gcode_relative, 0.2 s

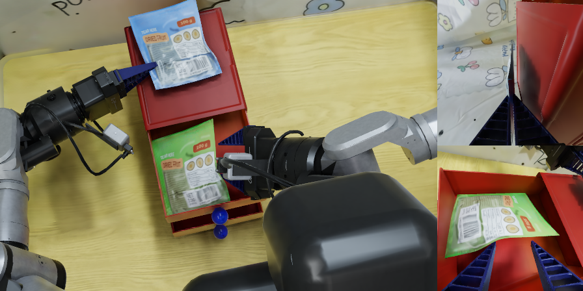R 307 46 199, 33 68 -66, 94 -19 28, 55. L 489 136 250, 27 -96 -6, 1 6 -100, 6. Camera 48 109 1266, 26 -6 -96, -21 -98 0

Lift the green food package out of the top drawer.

T1 G91 G1 X-0.2 Y-0.7 Z3.8 A-1.8 B-4.5 C3.7 S56.1
T2 G91 G1 X-0.1 Y0.3 Z0.8 A0.0 B0.0 C0.0 S0.0
